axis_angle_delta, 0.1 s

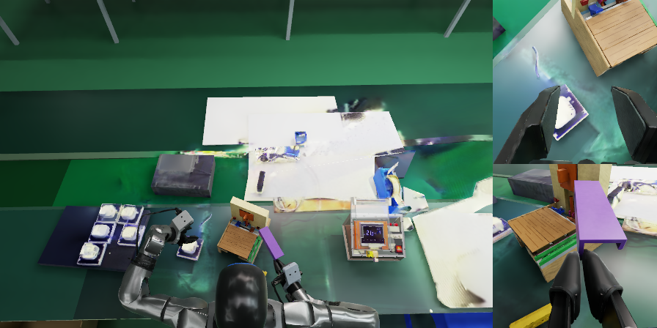R 197 -105 147, 86 46 -23, 45 -89 -8, 4. L 291 192 186, 33 -54 -77, -79 -60 8, 45. Camera -97 -6 1178, 57 0 -82, -1 -100 -1

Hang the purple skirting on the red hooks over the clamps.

right position: 1.2 2.6 -0.6; rotation: -0.17 0.01 0.99 7.6; gripper: 0.0
left position: 0.0 0.0 0.0; rotation: -0.49 0.69 0.54 0.1; gripper: 4.6
